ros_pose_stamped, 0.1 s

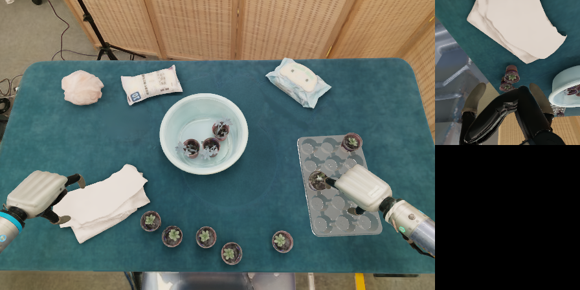R 342 -341 103, -17 24 -95, 82 58 0, 66, tips -22 86 128, -36 141 144, -29 81 87, -42 78 75, -55 82 61. L 359 327 177, -18 -49 -85, 94 -33 0, 69, tips 33 80 127, 49 138 137, 46 76 89, 53 76 66, 69 76 56. Camera 209 -26 859, 37 0 -93, -6 -100 -2
right_pose: {position: {x: 0.3418, y: -0.3414, z: 0.1025}, orientation: {x: -0.455, y: -0.877, z: -0.068, w: 0.135}}
right_gripper: {position: 0.0660}
right_thumb: {thumb_x: -0.0216, thumb_y: 0.0864, thumb_z: 0.1276}
right_index: {index_x: -0.0361, index_y: 0.1408, index_z: 0.1439}
right_middle: {middle_x: -0.0292, middle_y: 0.0805, middle_z: 0.0872}
right_ring: {ring_x: -0.0418, ring_y: 0.0777, ring_z: 0.0746}
right_little: {little_x: -0.0551, little_y: 0.0818, little_z: 0.0608}
left_pose: {position: {x: 0.3593, y: 0.3269, z: 0.1768}, orientation: {x: 0.786, y: 0.555, z: -0.224, w: 0.156}}
left_gripper: {position: 0.0687}
left_thumb: {thumb_x: 0.0330, thumb_y: 0.0800, thumb_z: 0.1272}
left_index: {index_x: 0.0487, index_y: 0.1382, index_z: 0.1370}
left_middle: {middle_x: 0.0465, middle_y: 0.0760, middle_z: 0.0888}
left_ring: {ring_x: 0.0534, ring_y: 0.0763, ring_z: 0.0661}
left_little: {little_x: 0.0685, little_y: 0.0756, little_z: 0.0559}

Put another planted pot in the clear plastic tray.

right_pose: {position: {x: 0.3245, y: -0.3128, z: 0.1034}, orientation: {x: -0.429, y: -0.889, z: -0.069, w: 0.145}}
right_gripper: {position: 0.0732}
right_thumb: {thumb_x: -0.0215, thumb_y: 0.0868, thumb_z: 0.1273}
right_index: {index_x: -0.0361, index_y: 0.1401, index_z: 0.1439}
left_pose: {position: {x: 0.3594, y: 0.3268, z: 0.1770}, orientation: {x: 0.786, y: 0.555, z: -0.224, w: 0.157}}
left_gripper: {position: 0.0737}
left_thumb: {thumb_x: 0.0327, thumb_y: 0.0808, thumb_z: 0.1267}
left_index: {index_x: 0.0487, index_y: 0.1380, index_z: 0.1370}
